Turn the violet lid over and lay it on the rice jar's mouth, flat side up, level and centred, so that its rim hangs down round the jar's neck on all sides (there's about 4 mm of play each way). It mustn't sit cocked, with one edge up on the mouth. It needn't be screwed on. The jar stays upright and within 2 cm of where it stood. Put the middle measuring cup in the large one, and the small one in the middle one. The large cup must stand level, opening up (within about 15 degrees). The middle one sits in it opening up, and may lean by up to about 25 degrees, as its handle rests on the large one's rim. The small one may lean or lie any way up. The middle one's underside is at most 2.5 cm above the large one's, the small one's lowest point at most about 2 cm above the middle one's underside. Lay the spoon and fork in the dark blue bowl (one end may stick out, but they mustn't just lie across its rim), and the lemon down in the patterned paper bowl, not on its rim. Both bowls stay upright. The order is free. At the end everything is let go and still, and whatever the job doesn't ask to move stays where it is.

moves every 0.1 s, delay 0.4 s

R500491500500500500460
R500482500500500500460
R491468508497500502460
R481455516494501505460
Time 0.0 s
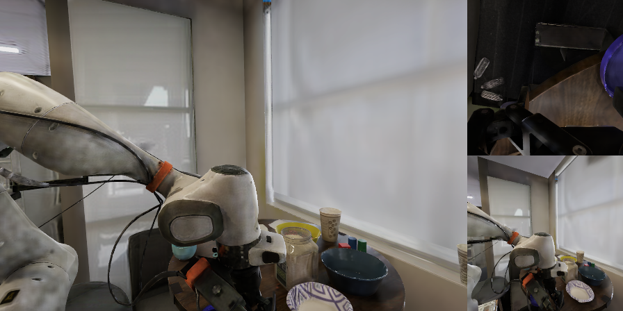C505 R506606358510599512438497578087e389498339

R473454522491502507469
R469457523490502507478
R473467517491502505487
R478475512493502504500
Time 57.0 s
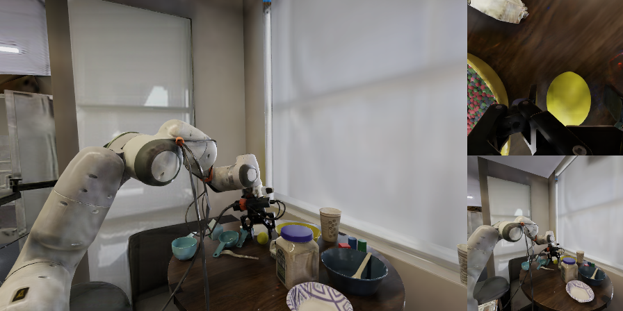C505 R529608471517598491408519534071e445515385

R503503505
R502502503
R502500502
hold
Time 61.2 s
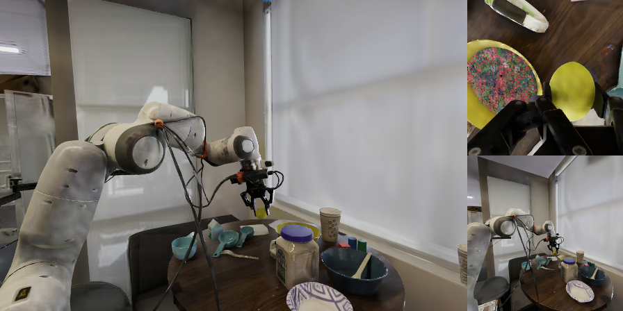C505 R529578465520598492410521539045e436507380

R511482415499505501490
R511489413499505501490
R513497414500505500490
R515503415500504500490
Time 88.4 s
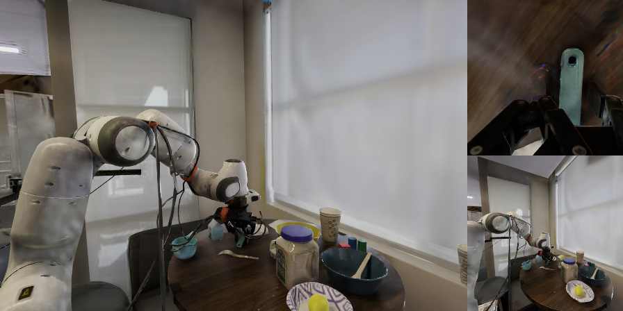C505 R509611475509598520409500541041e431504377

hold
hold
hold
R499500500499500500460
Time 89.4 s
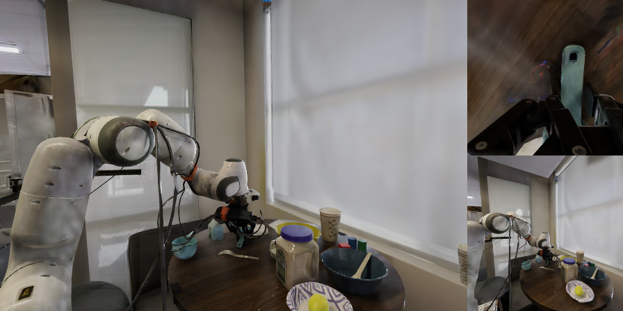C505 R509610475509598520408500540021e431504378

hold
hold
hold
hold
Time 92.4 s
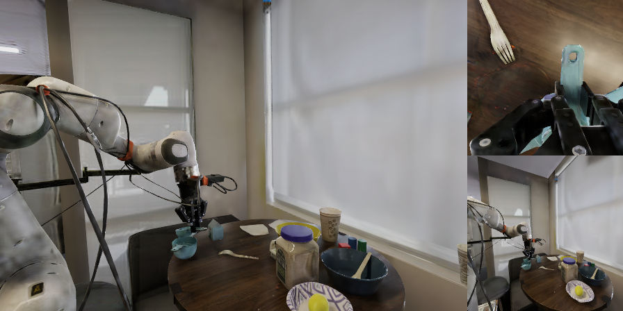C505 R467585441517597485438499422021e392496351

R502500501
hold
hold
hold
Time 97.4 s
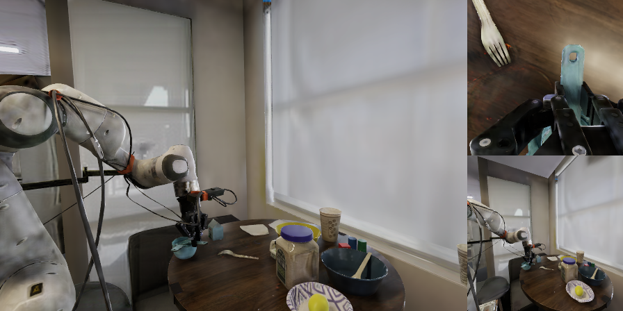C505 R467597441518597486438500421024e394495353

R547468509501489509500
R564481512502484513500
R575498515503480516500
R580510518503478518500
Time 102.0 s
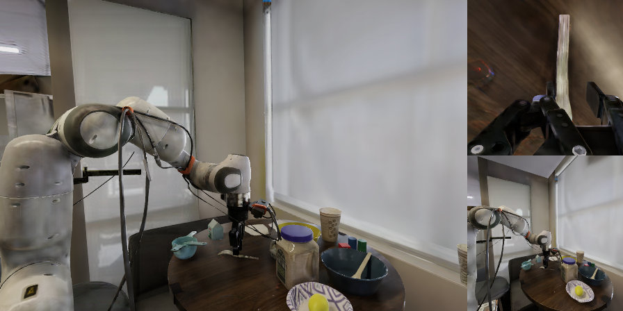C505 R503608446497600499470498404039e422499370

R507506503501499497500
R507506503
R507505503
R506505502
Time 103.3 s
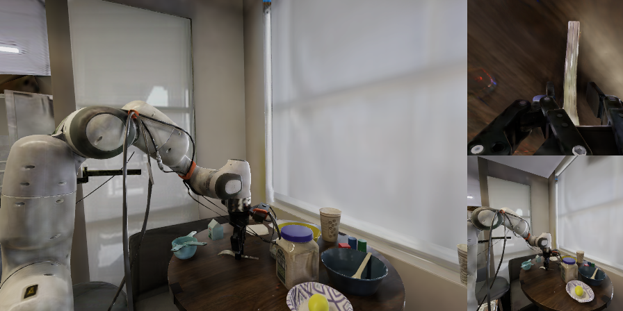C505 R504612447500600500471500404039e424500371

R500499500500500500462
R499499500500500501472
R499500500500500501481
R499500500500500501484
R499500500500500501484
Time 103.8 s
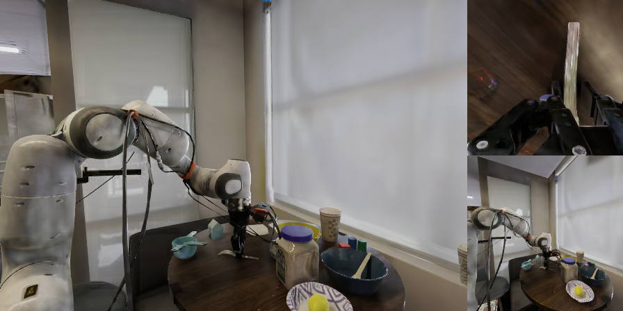C505 R505612447500600500471500404018e424500371

R499500500500500501484
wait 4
R499488500
R499475500
R516458503502517500490
R531445506503533499490
R543447505505551498490
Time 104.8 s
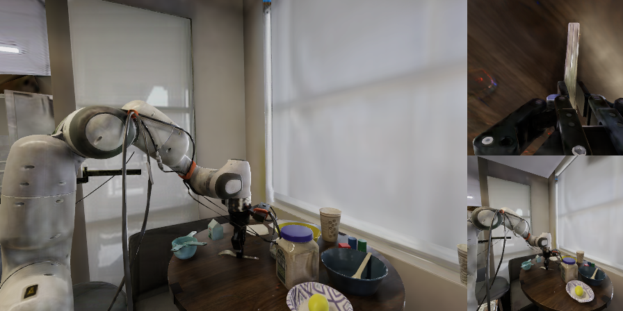C505 R505612447500600500472500404015e424500371

R547455505506562499490
R546467503507568500490
R545476504508571502490
R543483504509572503490
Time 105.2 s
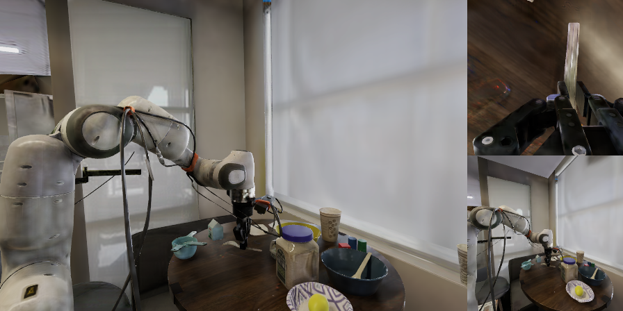C505 R512599447502600502449503414015e424500370

R542485503510572504490
R542486502510572505490
R542486501511572505490
R541486500512572505490
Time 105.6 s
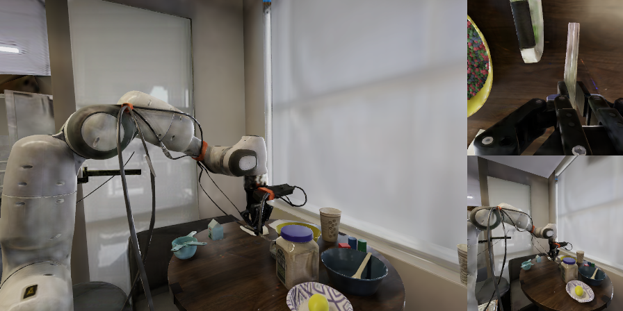C505 R524590446506600507409508459015e426500370

R541487499513571506490
R541488499514571506490
R541490498514571507490
R541491497515571508490
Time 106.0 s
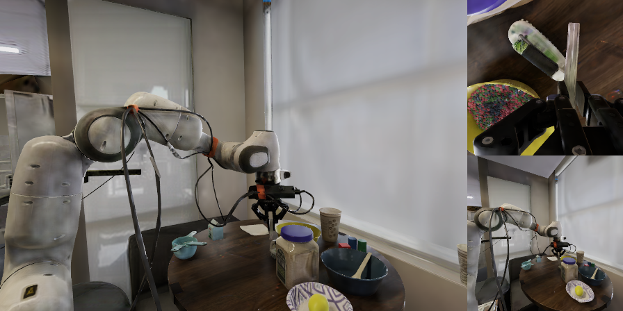C505 R535586444509599512405505530015e430502371

R541492497516571509490
R541493495516570510490
R540493494517570511490
R540494493518570512490
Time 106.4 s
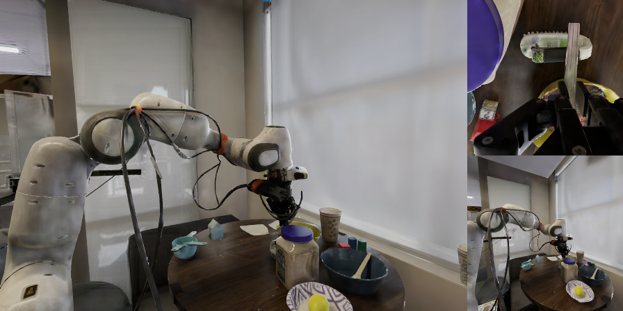C505 R547581440513598518457489590015e433504372

R540495492518570512490
R541496489519569514490
R541497488519568515490
R542498485520568516490
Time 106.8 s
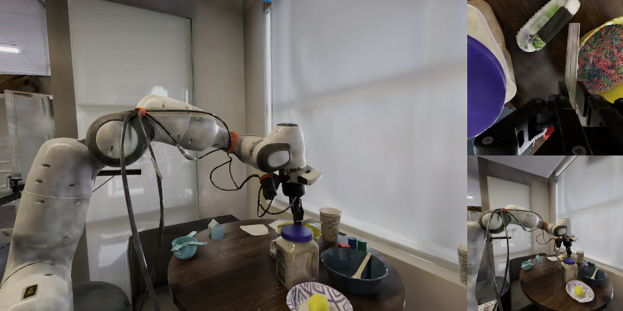C505 R557579436516596523518474595015e436505373

R543499483521568516490
R544502479521567517490
R545505475522567518490
R543509473521561518490
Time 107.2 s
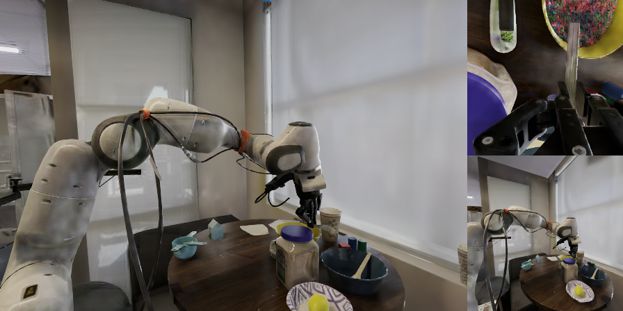C505 R568578429520593529582468547015e440508373

R541512473520555517490
R533516479516544513490
R526519486513535511490
R517515495508523507490
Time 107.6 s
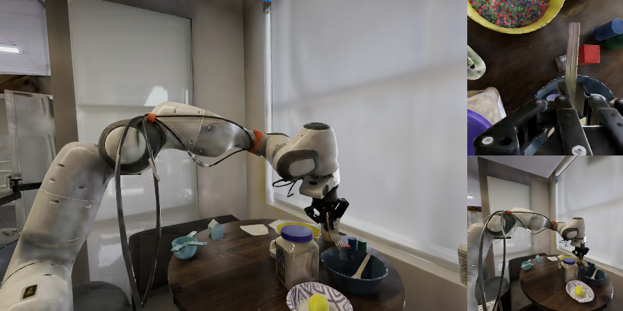C505 R579578420525591534596481479015e445510374

R512508502505514504490
R509502505503508501490
R507499505502506500490
R506499504502505500490
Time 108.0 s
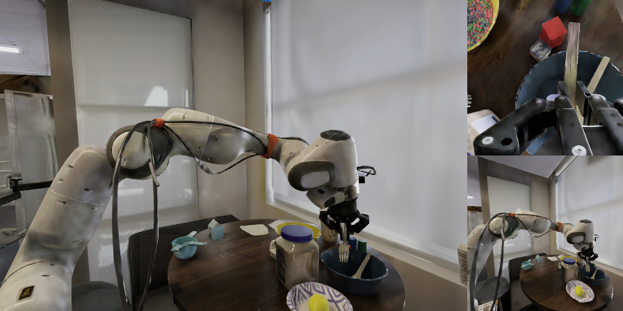C505 R585584413527589537583498444015e449513374

R505500504502504500490
R505500504501503500490
R503501503
R502501503
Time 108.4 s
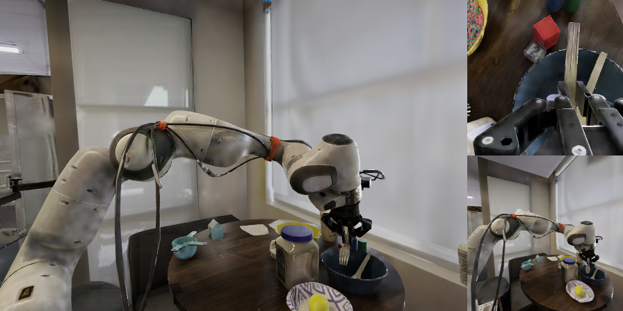C505 R586584413528589537580500441015e450514374

R501501502
hold
hold
hold
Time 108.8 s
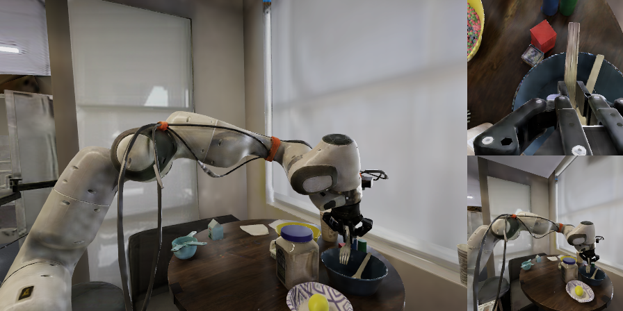C505 R587584414529588537579500438015e450515374

hold
R499511498
R499522497
R498534497
R497543497
R496540497
R496533496
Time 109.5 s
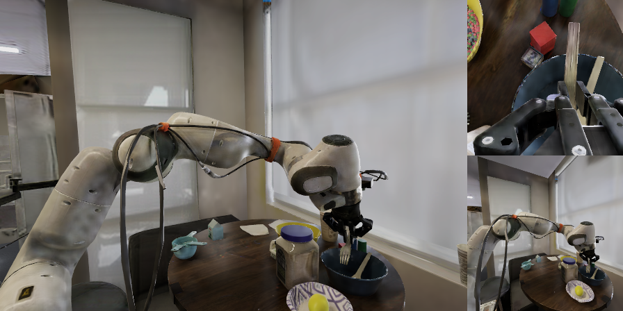C505 R588585414529588537579500438015e451515375

R495521496
R495513496
R495506496
R495503496501497499490
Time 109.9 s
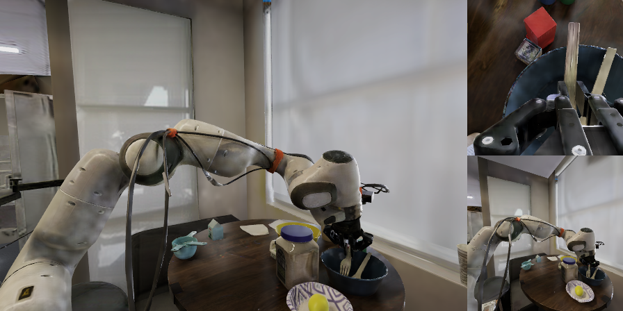C505 R589597414529589536577500437015e453517376

R495502497
R495502497
R494502497
R494502497
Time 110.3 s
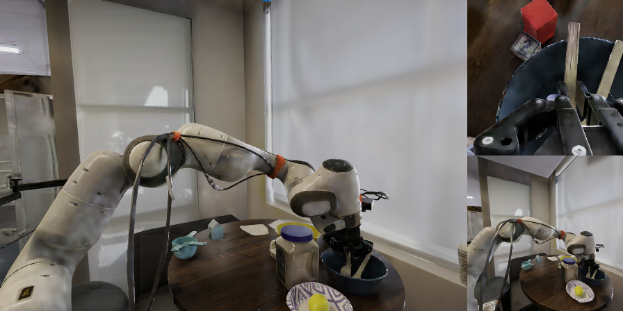C505 R589600414529589536577500437015e454518377

R494501497
R495500497
R495500497
R496500498
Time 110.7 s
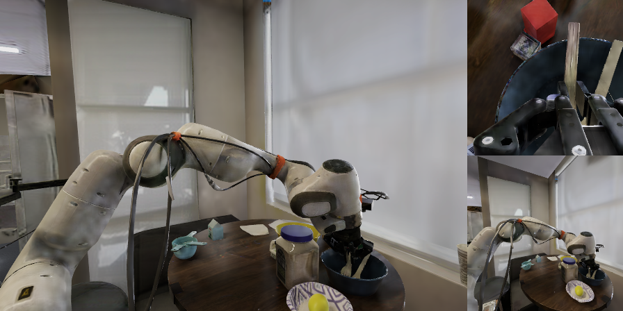C505 R589600414529589536578500437015e454518377

R498499500
R499498501
R500498501
R501498501
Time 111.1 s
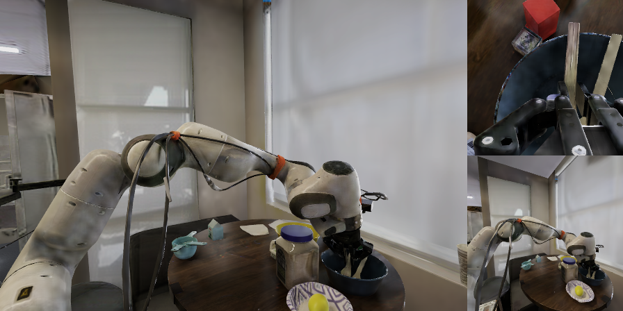C505 R588601413529588537579500439015e453518376

hold
hold
hold
hold
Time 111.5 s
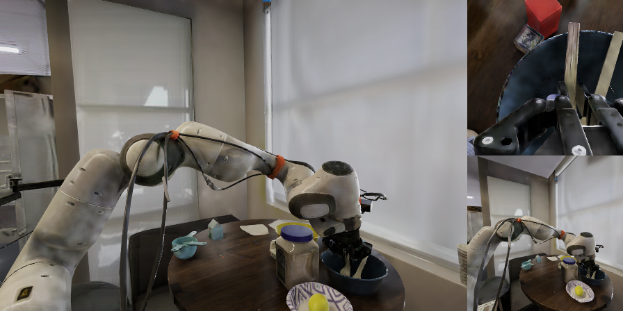C505 R587601413529588537579500439015e453517376

R501499500500501500524
R501498500500501500524
R500481500500501500524
R500464500500501500517
R497446499500501501508
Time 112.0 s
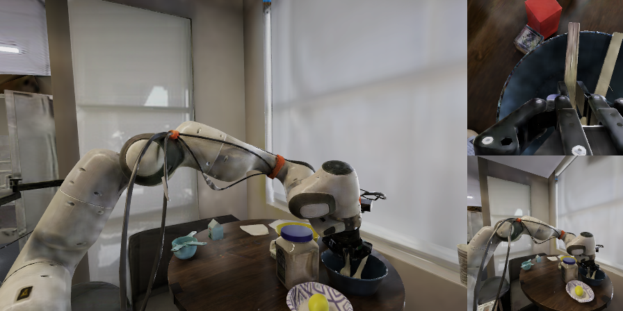C505 R587601413529588537579500439015e453517376

R493436497
R488431494498500503500
R486430492497500503500
R488453493497501503500
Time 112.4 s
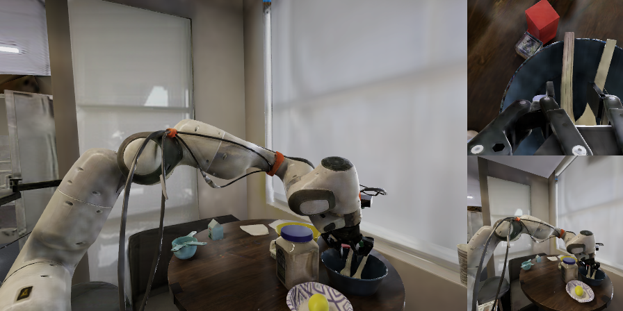C505 R588595414530587538579500439039e452516375

R492476494496501503500
R496497495496502503500
R499507496495502503500
R500509497495502503500
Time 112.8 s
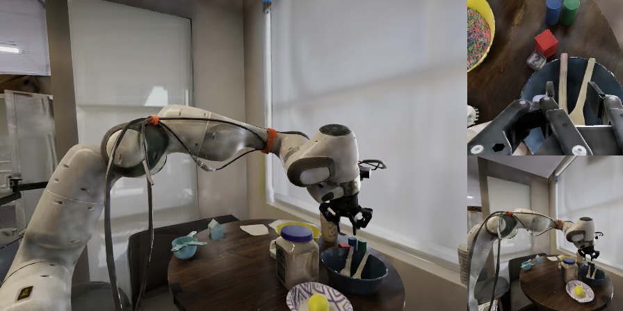C505 R585571413530586541580500440039e447511371

R500508497495502503500
R501506498497501502500
R502502498
R503499498
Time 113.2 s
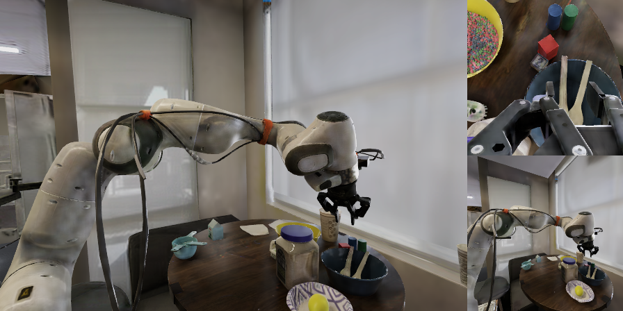C505 R584569413530587540580500439039e445510371

R503498499
R502498500
hold
hold
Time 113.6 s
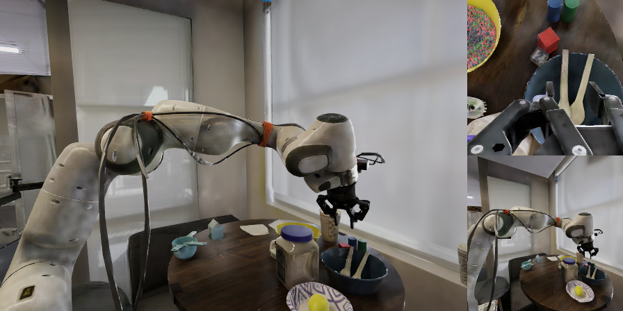C505 R584571412529588537579500439039e446510371

hold
hold
hold
hold
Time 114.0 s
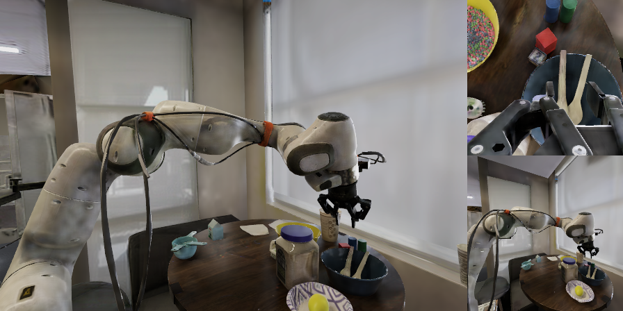C505 R584570412529588537579500439039e446511372

hold
hold
hold
hold
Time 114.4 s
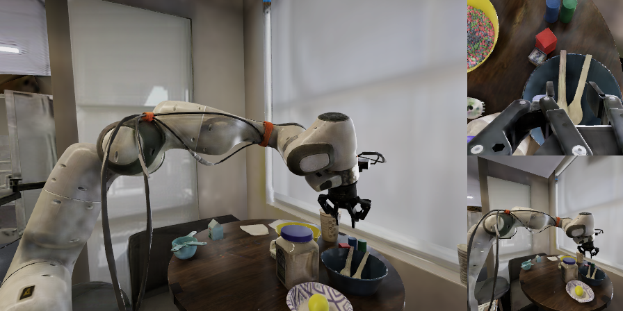C505 R584571412529588537579500439039e446511372

hold
hold
hold
hold
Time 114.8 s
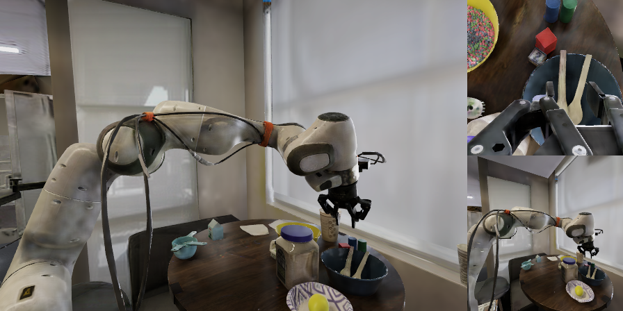C505 R584571412529588537579500439039e446511372

done
